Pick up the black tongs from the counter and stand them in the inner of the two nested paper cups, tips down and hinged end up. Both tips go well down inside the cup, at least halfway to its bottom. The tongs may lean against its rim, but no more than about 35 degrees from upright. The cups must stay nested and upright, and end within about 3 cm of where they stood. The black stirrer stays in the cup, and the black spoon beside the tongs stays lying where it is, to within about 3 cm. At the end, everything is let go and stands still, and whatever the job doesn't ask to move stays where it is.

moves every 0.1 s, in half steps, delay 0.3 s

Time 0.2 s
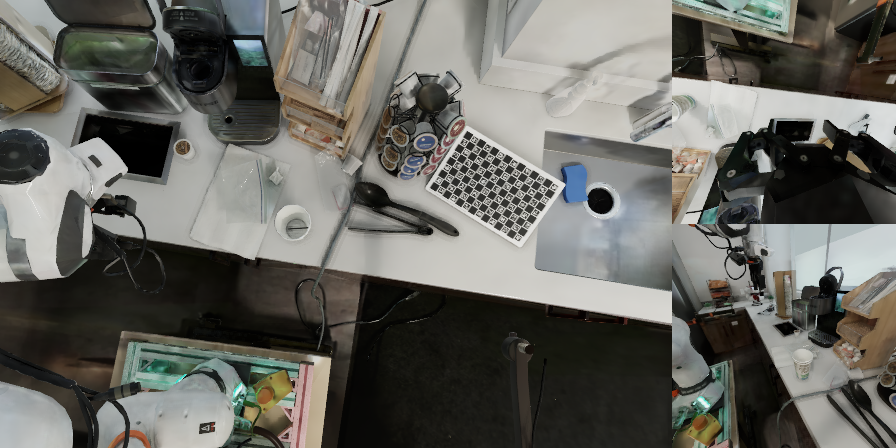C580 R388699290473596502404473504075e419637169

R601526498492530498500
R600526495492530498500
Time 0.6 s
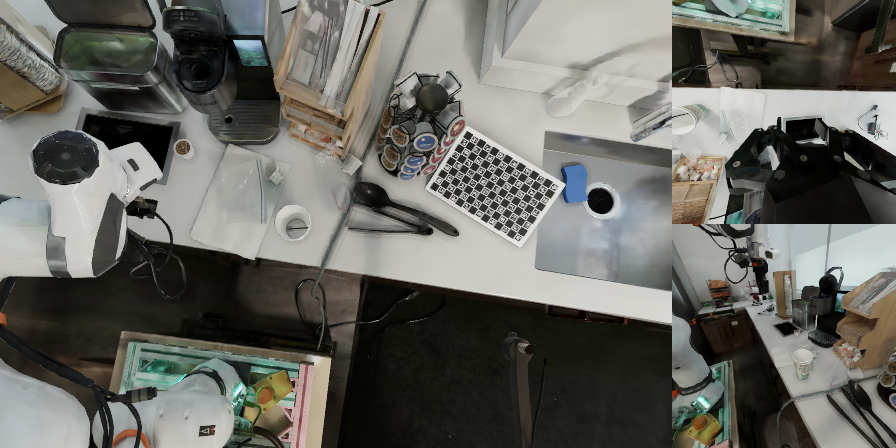C580 R401703291472596502405472516063e419637169

R597526496492530498500
R597528498492530498500
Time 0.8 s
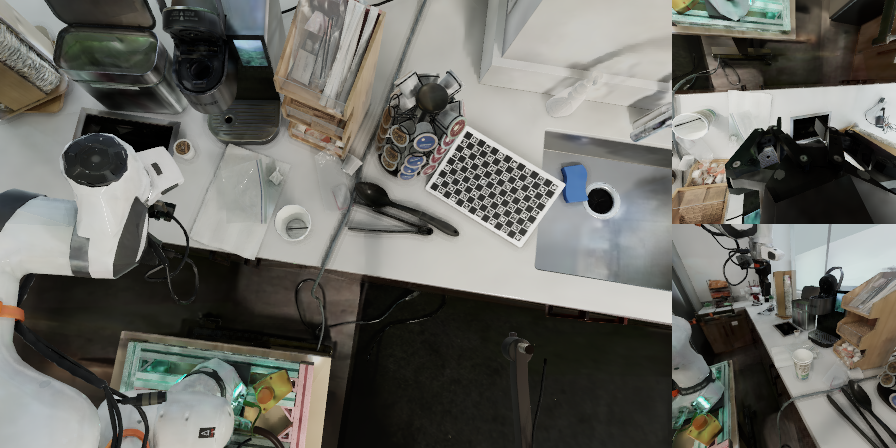C580 R408704290472596502407472523063e418637169

R598528501492530498500
R600528501493530496500
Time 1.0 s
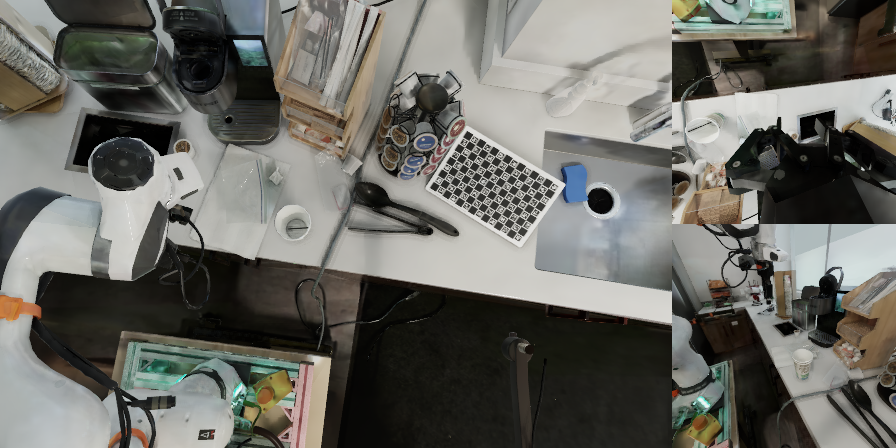C580 R415706290471596503409472530063e418636170

R597528503493530496500
R597528503492530498500
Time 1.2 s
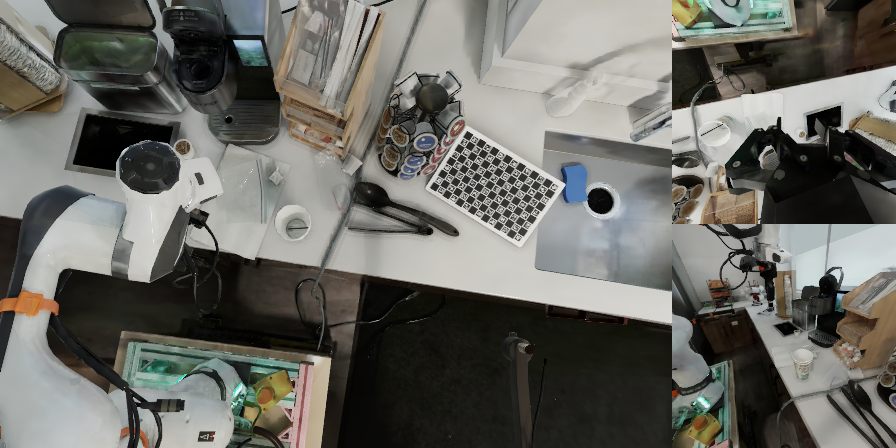C580 R422708290471596503411472537063e418636171

R599530503490530497500
R599528503490530497500
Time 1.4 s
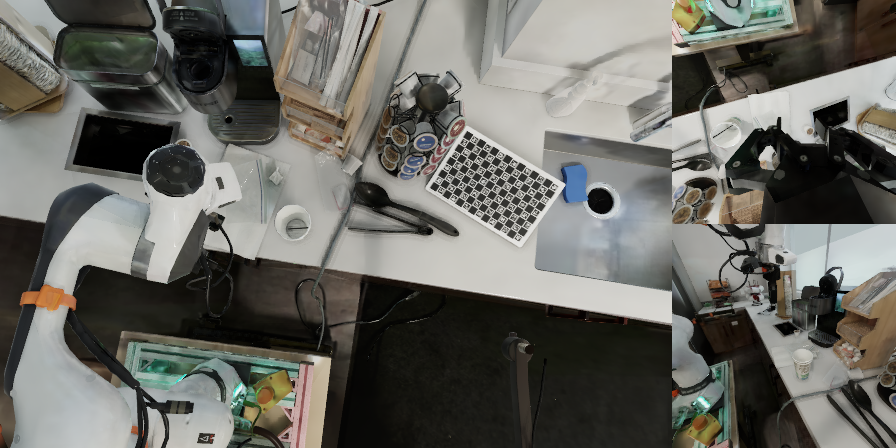C580 R429710290472596503414473543063e418636172

R601526506490530497500
R603524506490530497500
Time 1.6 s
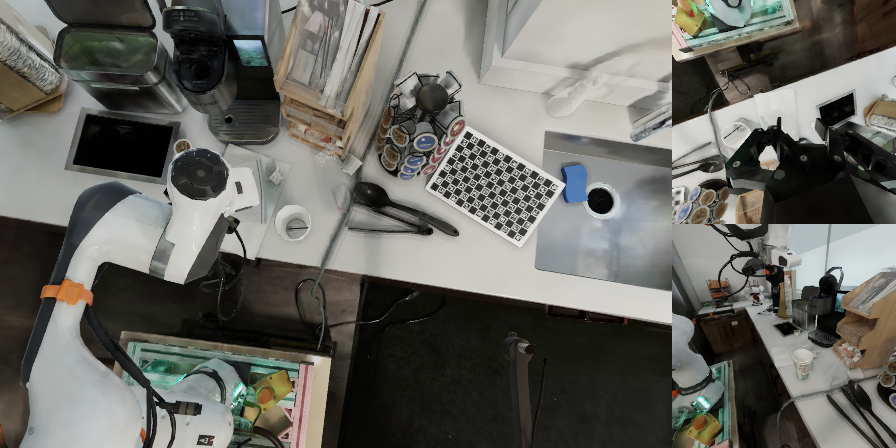C580 R436712290472596504417474550063e419636174

R602522508490530497500
R602524508490530497500
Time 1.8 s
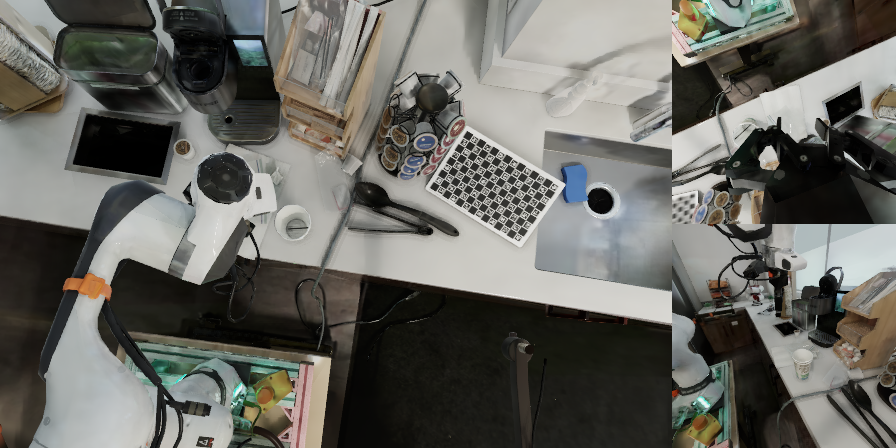C580 R443715289472596504421474556063e419635176

R604524509490530497500
R602524508490528497500
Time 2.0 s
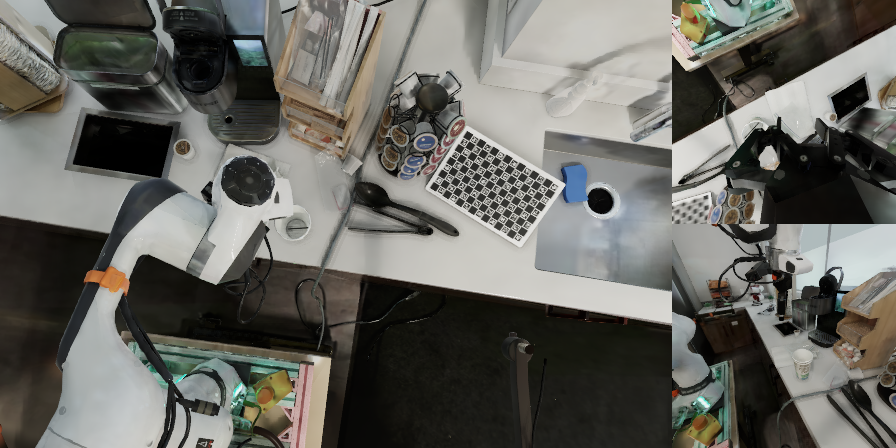C580 R450717289472596504425475562063e420635179

R605526507490528497500
R605526507490528497500
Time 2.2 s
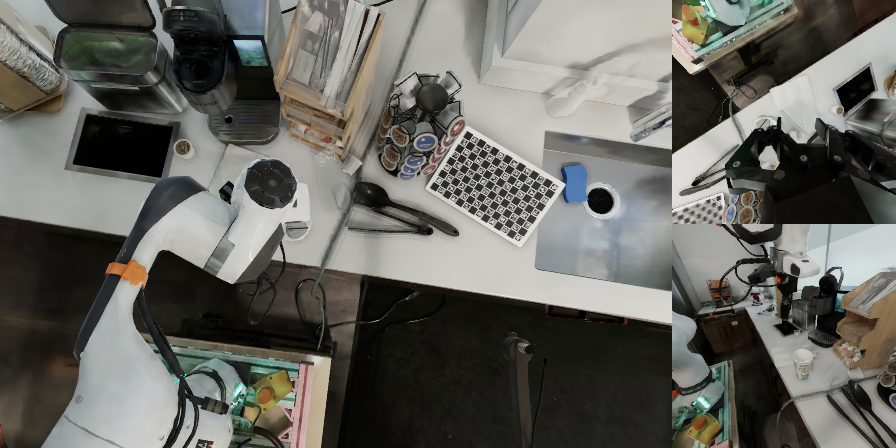C580 R456719289472596504430476567063e421634182

R605526507489528496500
R605526507489530496500
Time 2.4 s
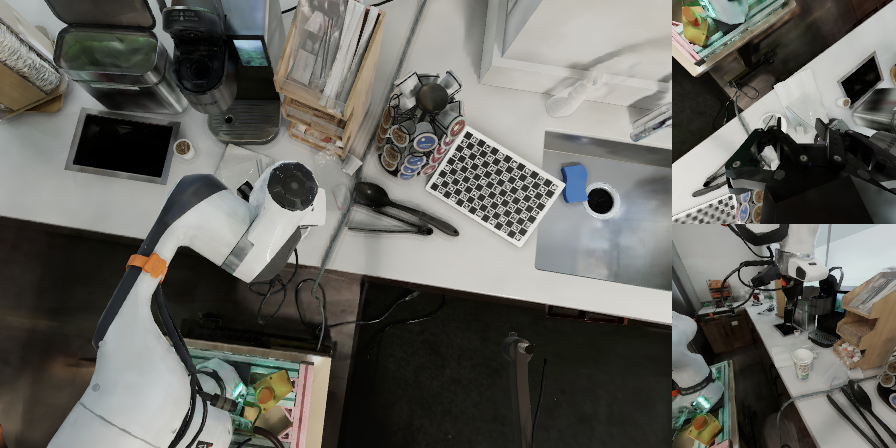C580 R463721290472596505435477572063e423634185

R604526509489530496500
R604528509490528497500
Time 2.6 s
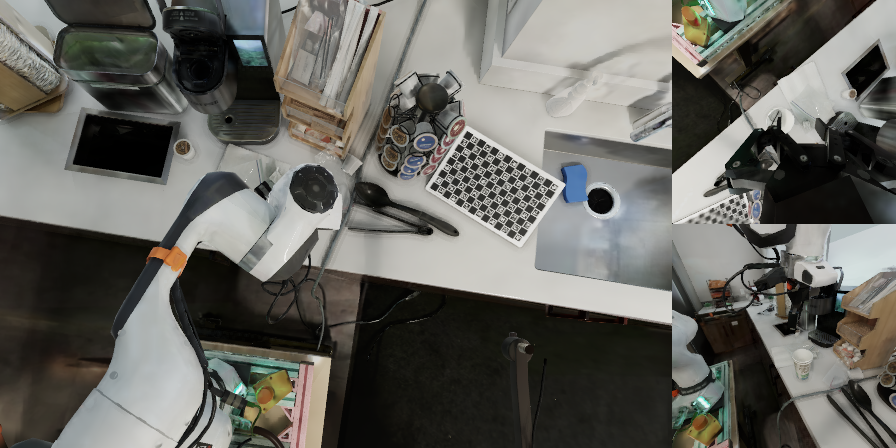C580 R470723289472596505440478577063e424634188

R604528509490528497500
R604528509490528499500
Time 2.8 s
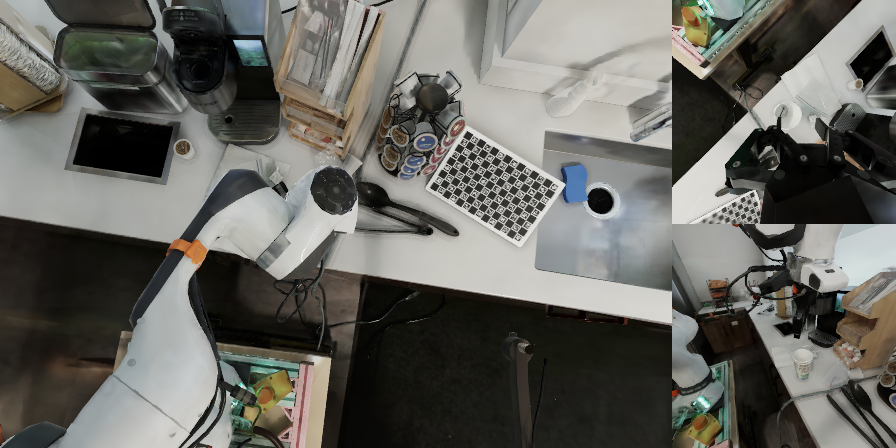C580 R477725290472596505445480581063e426634192

R601528510490528499500
R601528512491530501500
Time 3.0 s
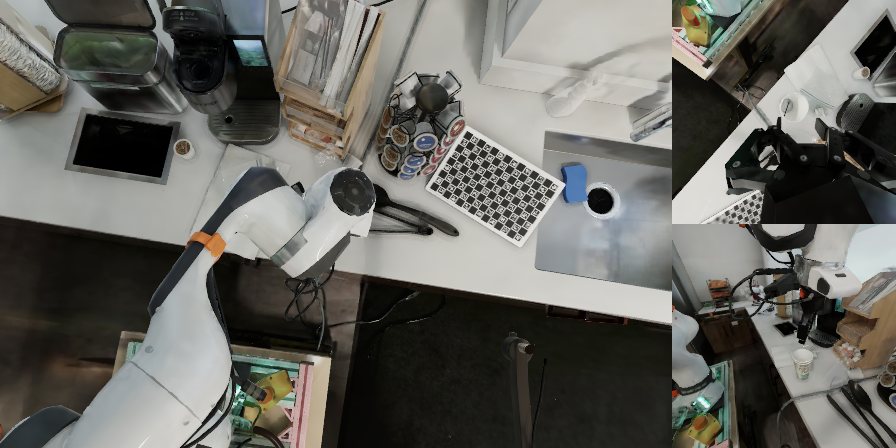C580 R484727289473596505450482585063e428635196

R600528514491530501500
R598528515493530502500
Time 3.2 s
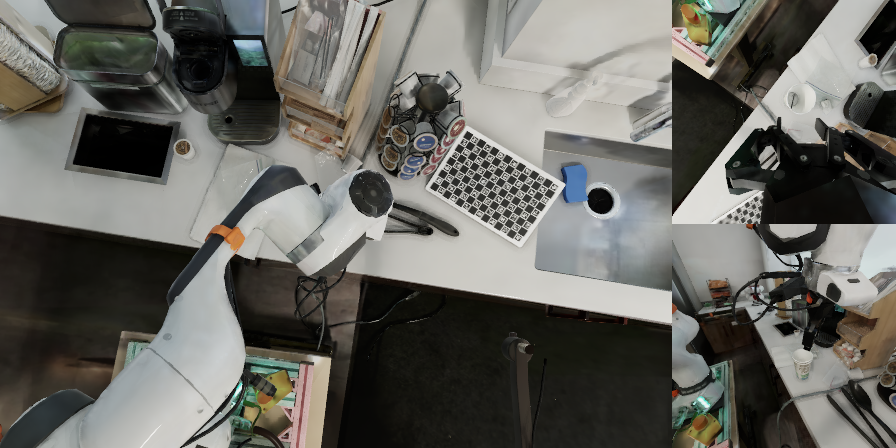C580 R492730289474596504456484588063e431635200

R600528516493530502500
R600530516493530502500
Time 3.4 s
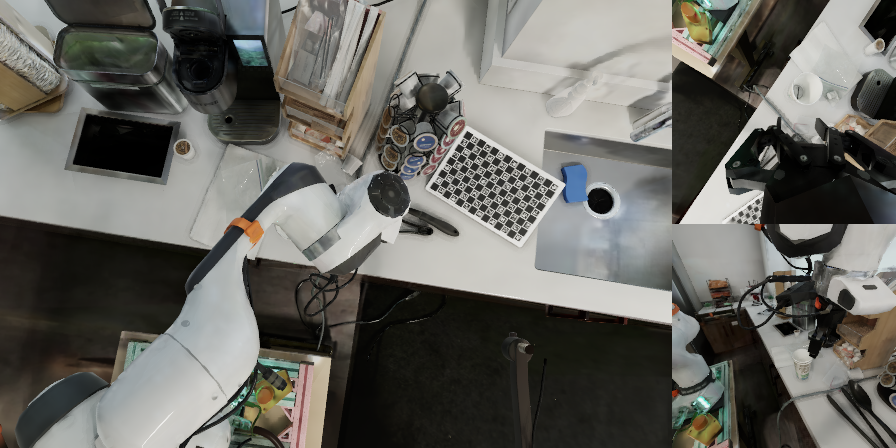C580 R499732289474597504462486591063e433636205

R598530515493528502500
R598530515493528504500
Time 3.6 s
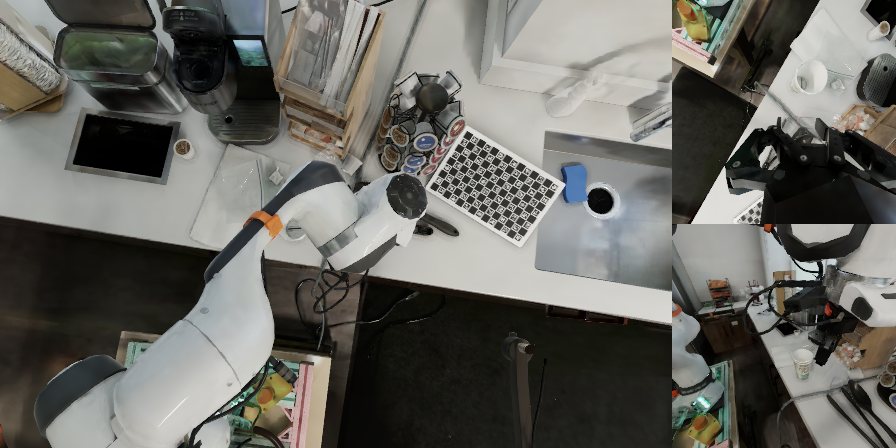C580 R506735289475597504468488594063e436638209

R598530513493528504500
R596530513493528504500
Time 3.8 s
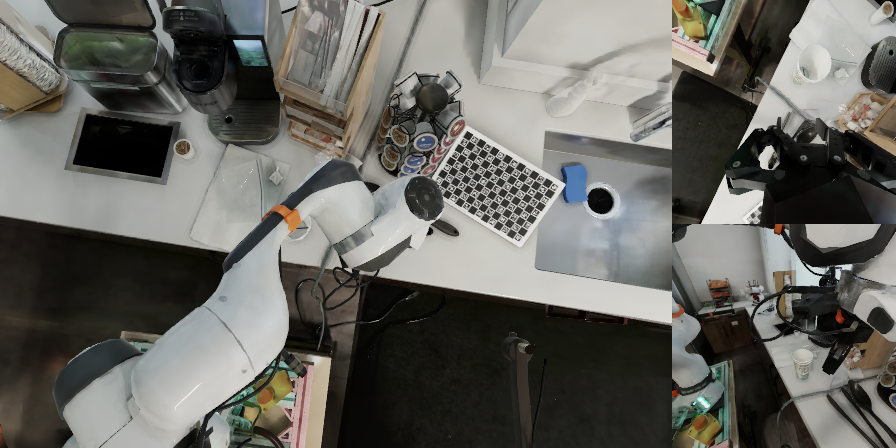C580 R513737289475597504474489596063e440640213

R595530510492528506500
R595530510492528506500
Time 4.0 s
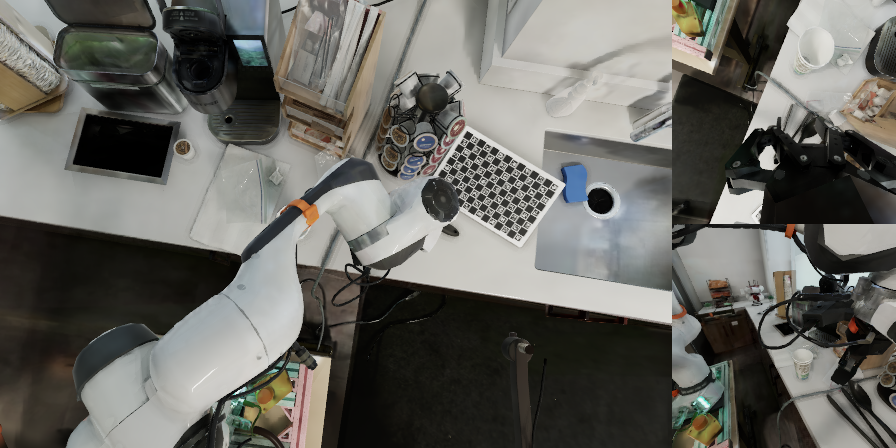C580 R520740290476597505480490598063e443642218

R593528512492528506500
R595530512492528506500
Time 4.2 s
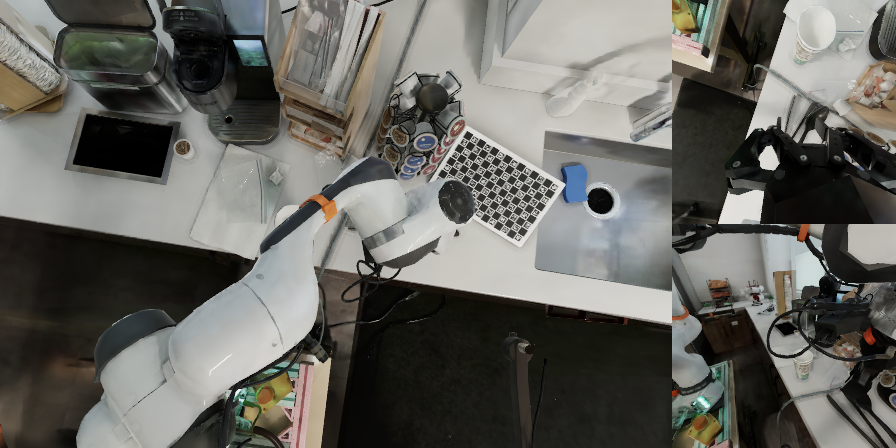C580 R527742290476597505487492599063e447645222

R595530512492528506500
R589528510492526506500
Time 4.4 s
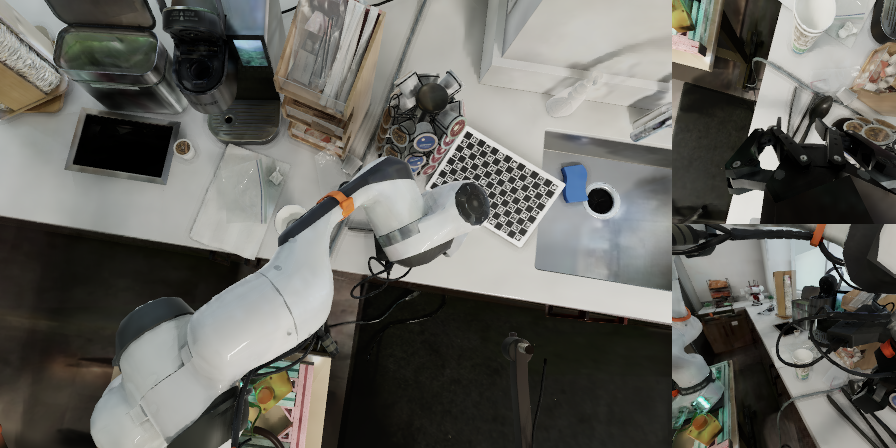C580 R533745290476597505493493600063e451649225

R568520510493520504500
R557518511494516505500
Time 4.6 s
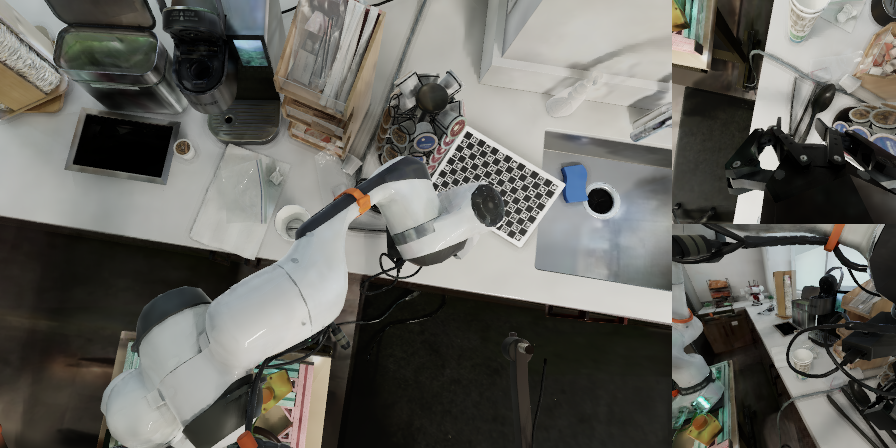C580 R540747290476597505500494600063e455653229

R548514513494516505500
R545510512496514505500
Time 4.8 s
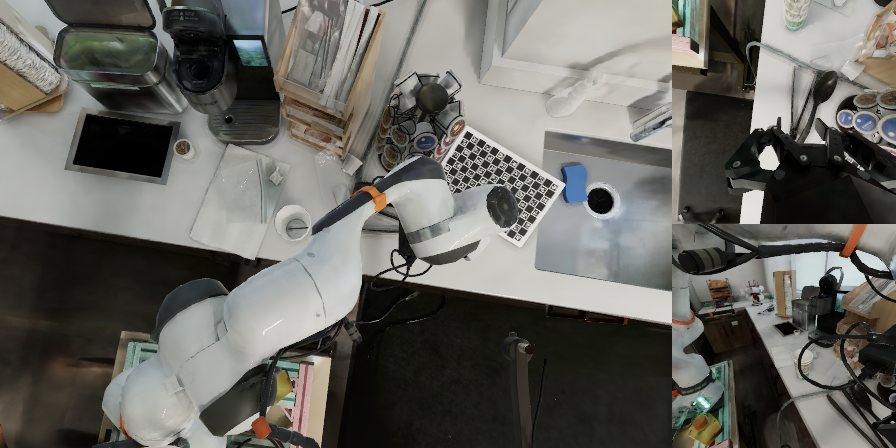C580 R546750290476597505505496600063e459657231

R539508508496514505500
R534506506497512503500
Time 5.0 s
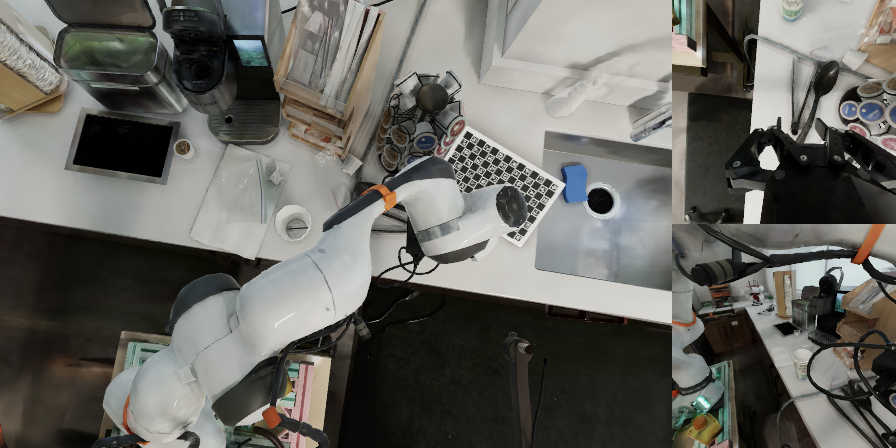C580 R549751290476597505508497600063e462660233

R527506506497510503500
R523504507499510504500
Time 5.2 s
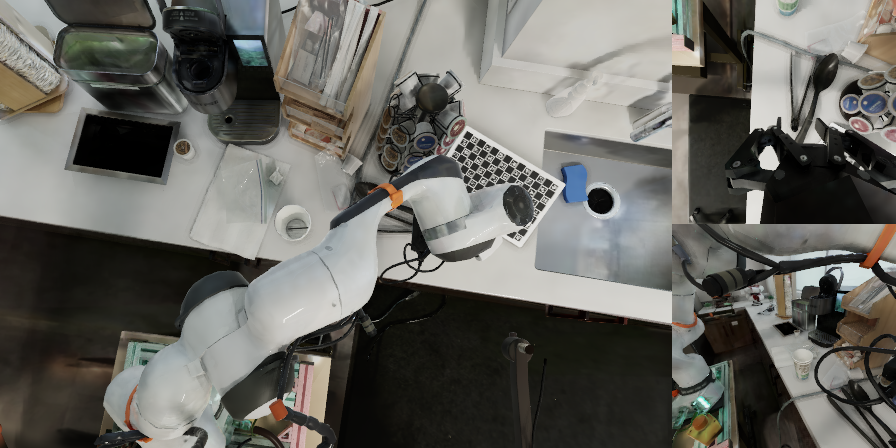C580 R552752290476597505511498599063e464663234

R520502508498508506500
R519502506498508506500
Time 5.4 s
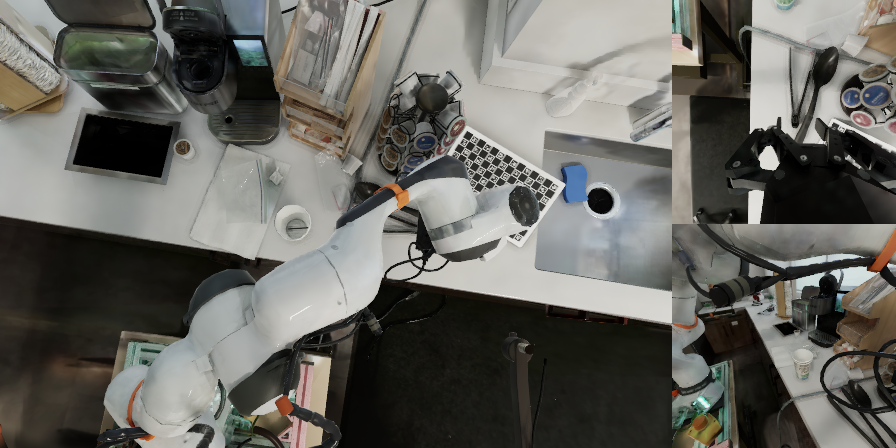C580 R555753290476597504513499599063e466665234

R519504506499508504500
R513502506499508504500
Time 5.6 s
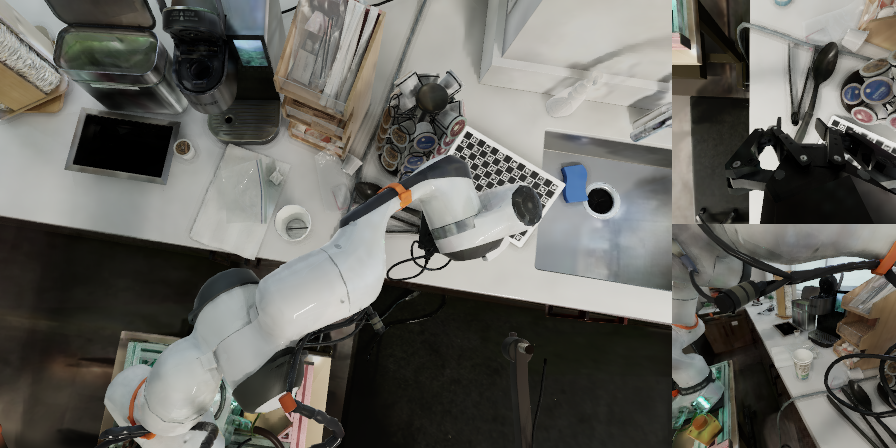C580 R556754290476597504514499599063e467667235

R506500506499506504500
R500498506501506504500
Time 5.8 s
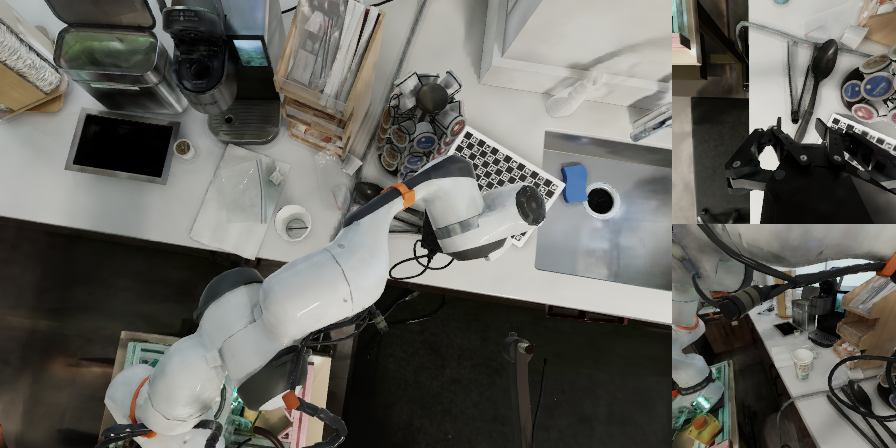C580 R558754290476597504515499599063e468668235

R498496506501504504500
R499494504501504504500
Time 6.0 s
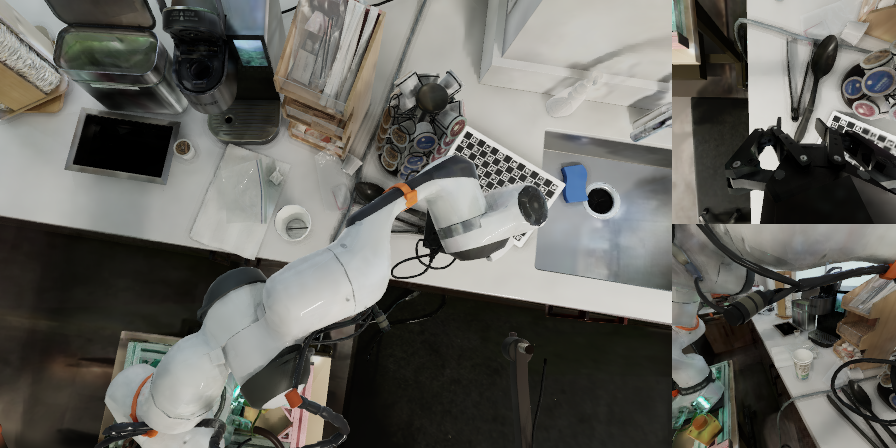C580 R559754291477597504516500599063e469669235

R499494504501504504500
R499496502
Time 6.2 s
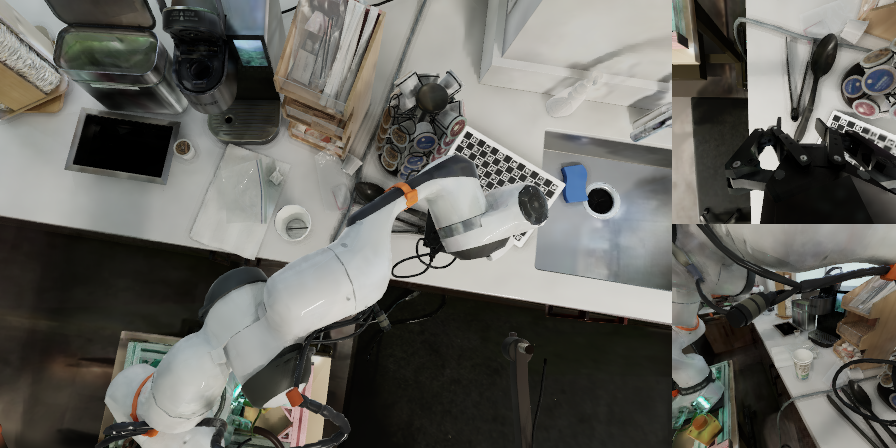C580 R559755291477597504516500599063e469669235

hold
hold
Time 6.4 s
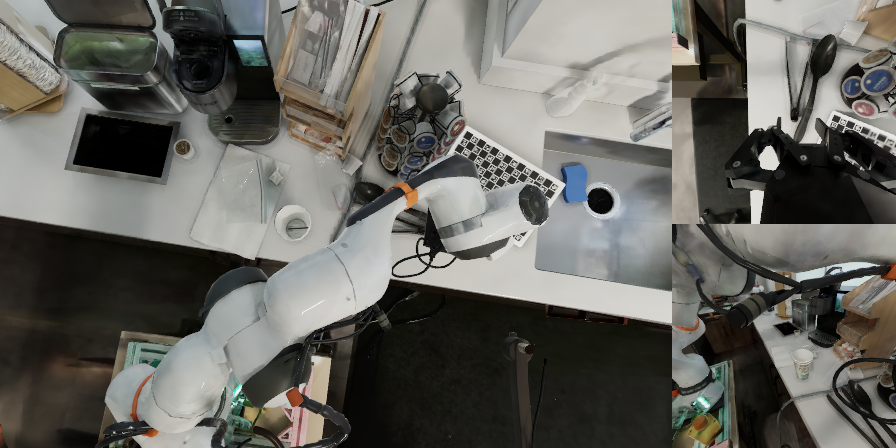C580 R559754291476597504517500599063e469670235

hold
hold
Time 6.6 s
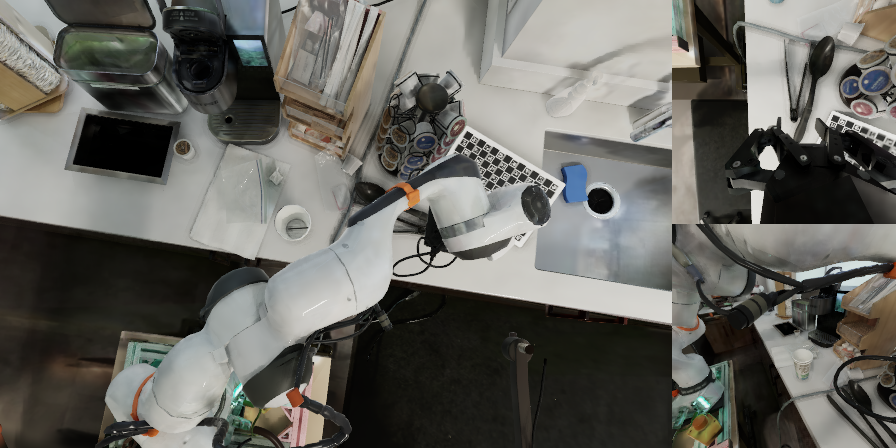C580 R559754291475597505518500598063e470670235

hold
hold
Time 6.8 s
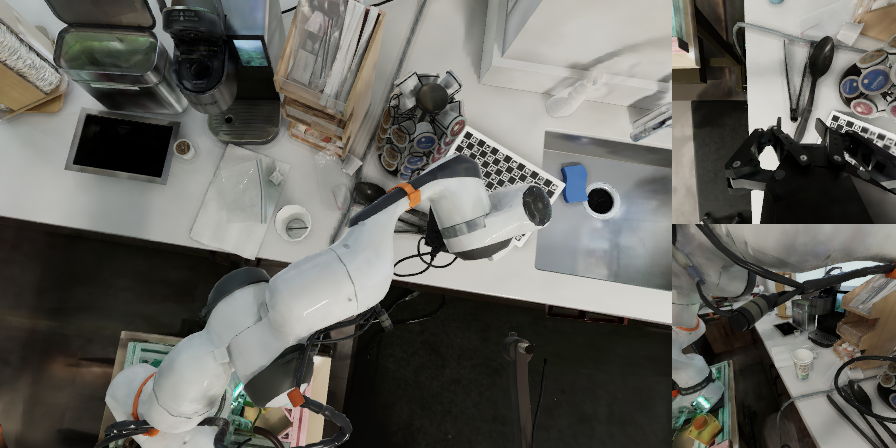C580 R559754291475597505518500598063e470670235

hold
R487514502500504500500
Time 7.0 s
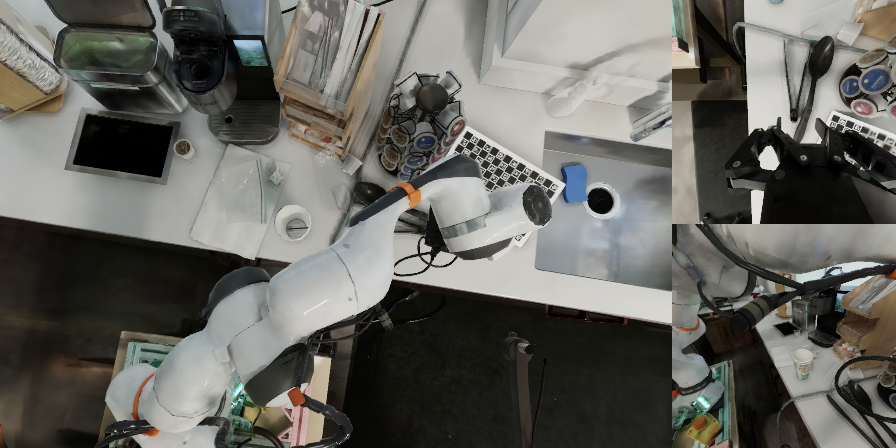C580 R559754291475597505518500598063e470670235

R474528504500506500500
R453550509500512500500
R440566513498514499500
R436562512501514498500
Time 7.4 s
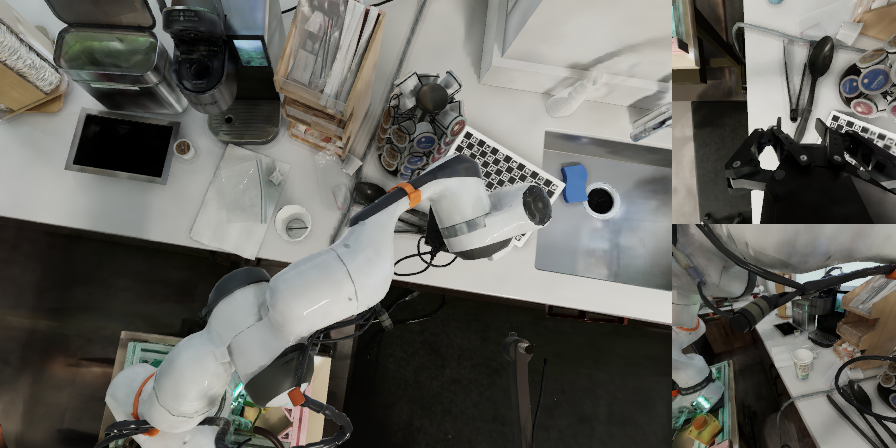C580 R558755291474596505519500598063e470670236

R428560509501516498500
R427554507501516496500
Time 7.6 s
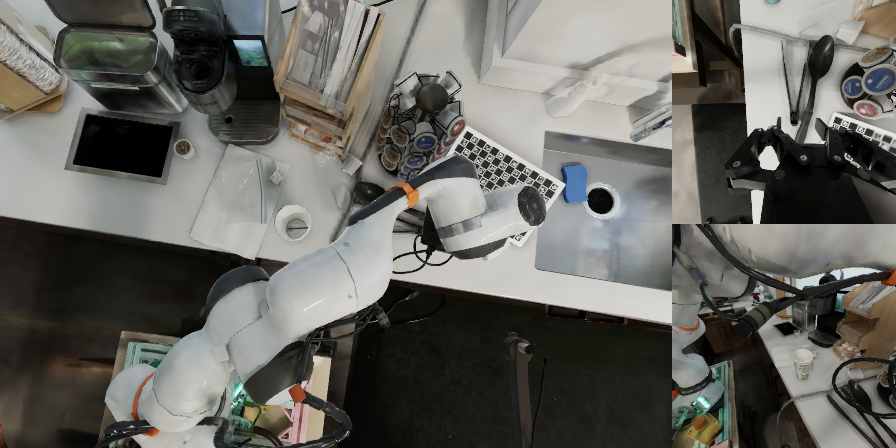C580 R556760293474596505522501598063e469670237

R430546502503516497500
R440542498503512497500
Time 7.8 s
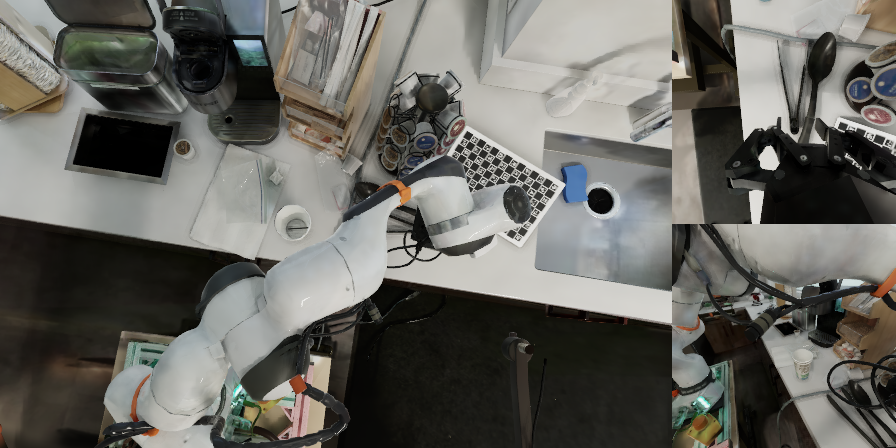C580 R552766295474596505525502597063e467670238

R449538495502508499500
R461532492502506499500
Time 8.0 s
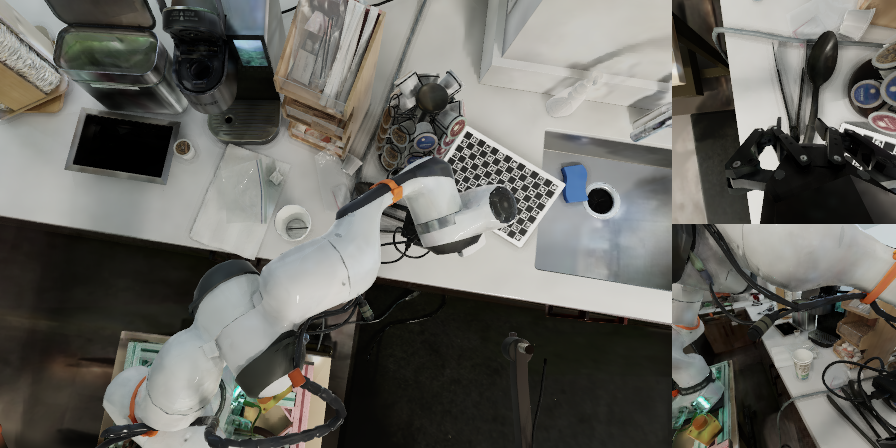C580 R548770296474596506529502596063e465668239

R469524493
R474518496
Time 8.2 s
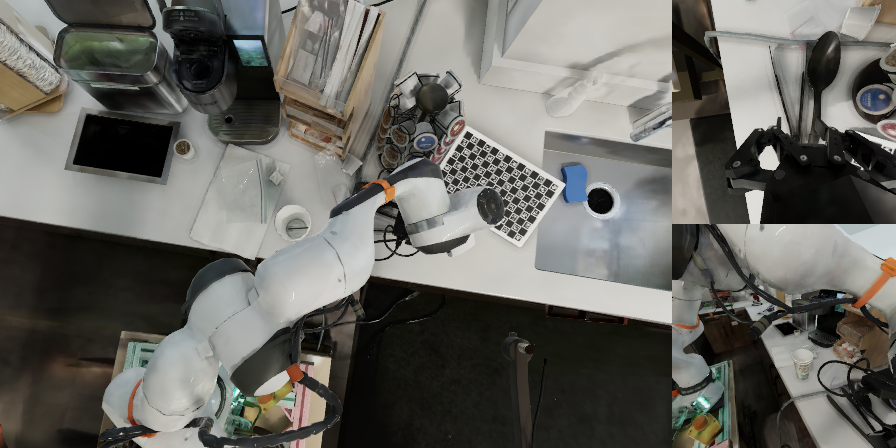C580 R545774296474596507531502595063e463667239

R477516499
R477516501
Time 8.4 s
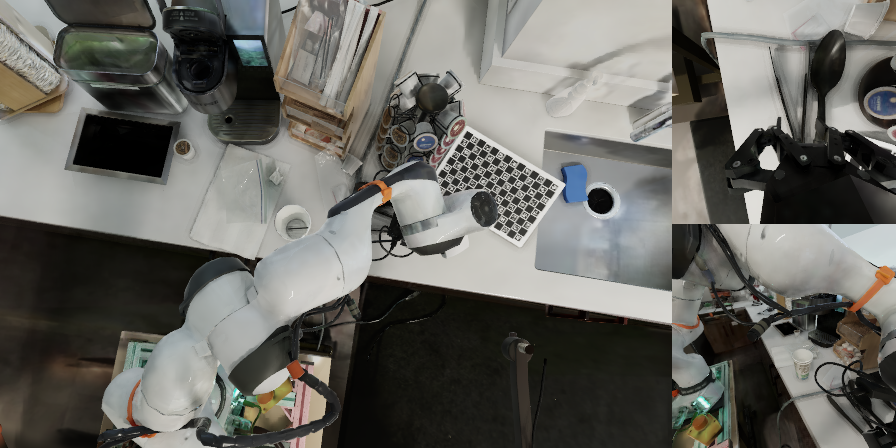C580 R543777296473596507533502594063e463667240

R479516502
R480518502
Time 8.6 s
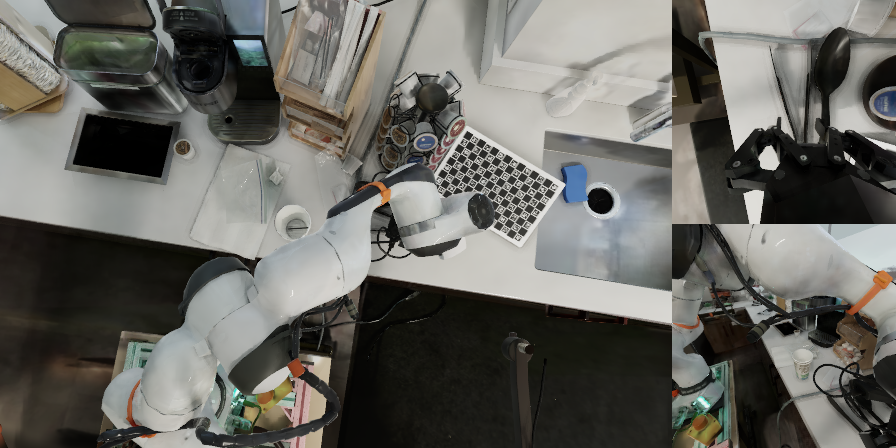C580 R543778295473596507533502594063e463667240

R480518502
R482518503
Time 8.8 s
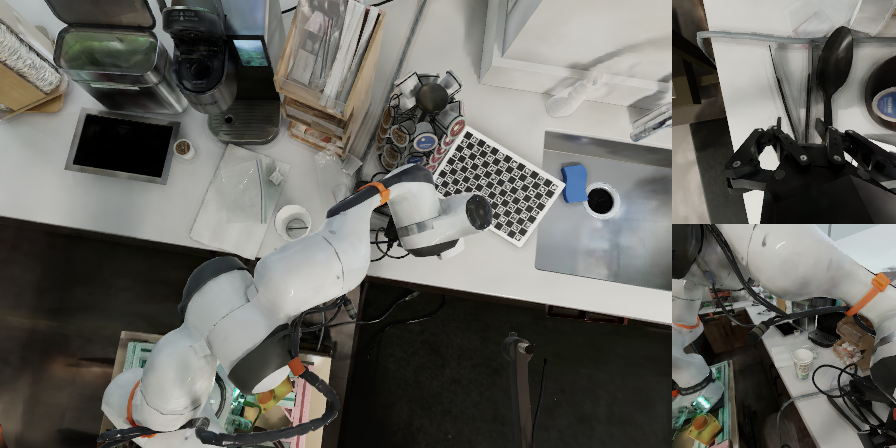C580 R542779295473596507534502594063e462667240

R484514504
R487510502502498494500
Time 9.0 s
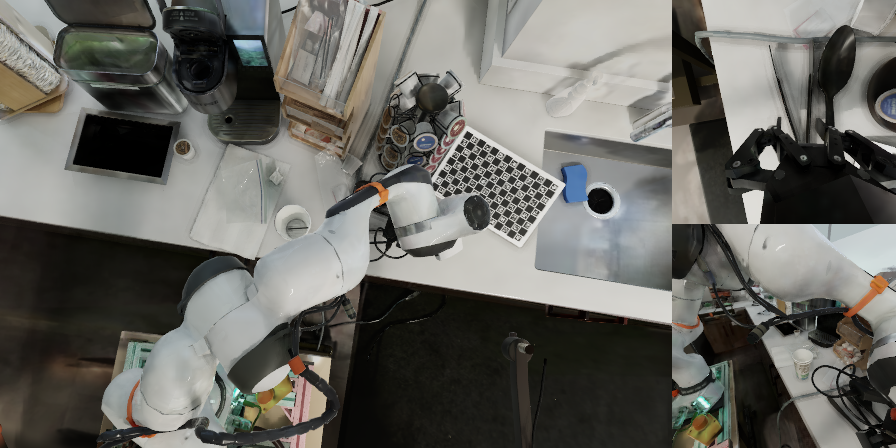C580 R542780295473596507534502594063e462667240

R489506503502498494500
R489504503
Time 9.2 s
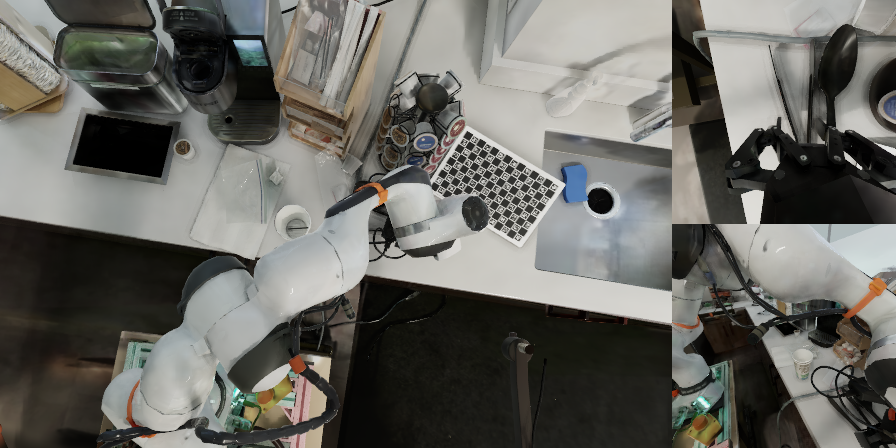C580 R541781295473596507534502594063e462667240

R489504501
R489504501
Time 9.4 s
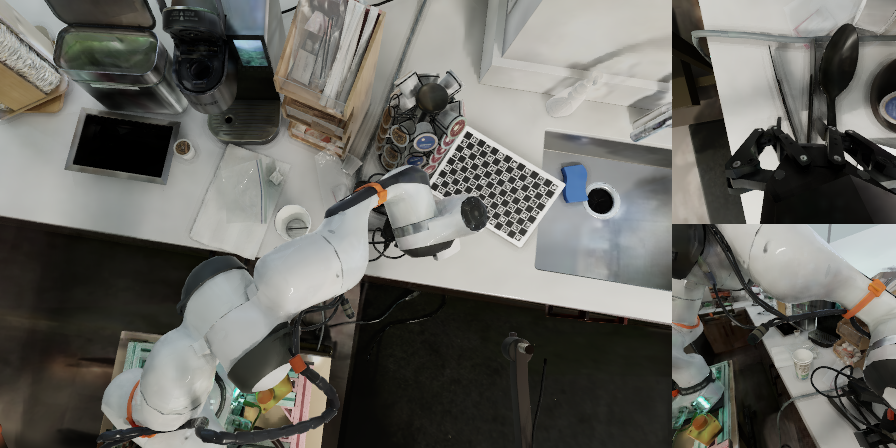C580 R541782296474596507534502594063e462667240

R488502498
R488496498
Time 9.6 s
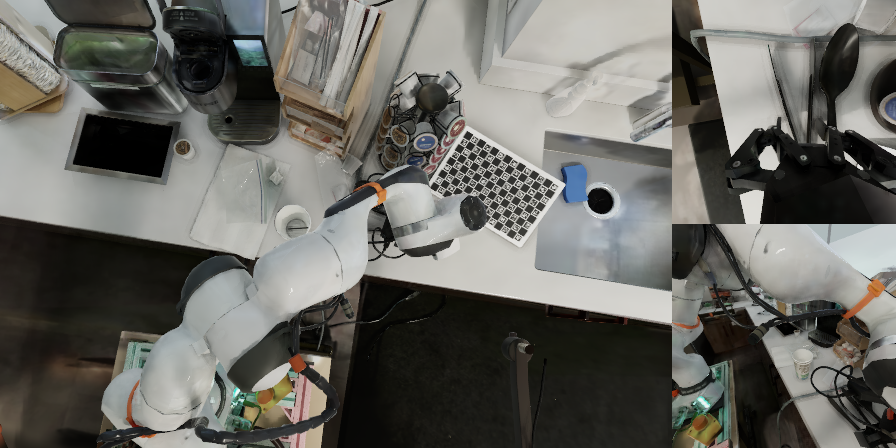C580 R541782296474596507534502594063e462667241

R490492497
R495490496
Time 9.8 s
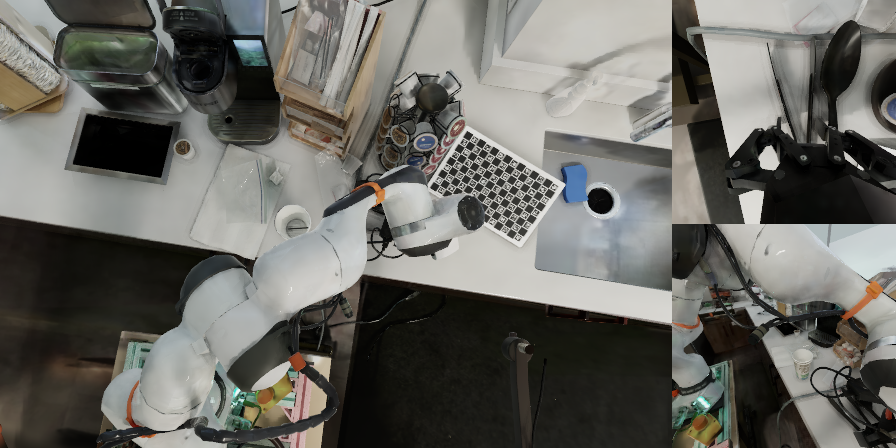C580 R541783296475597507534502594063e461667241

R499492496
R501498496
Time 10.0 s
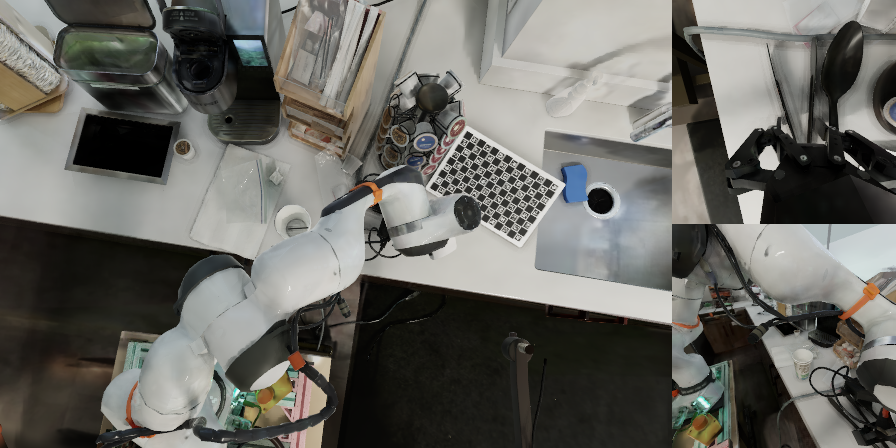C580 R540783296476597508534501594063e461666240

R503502497
R503504497
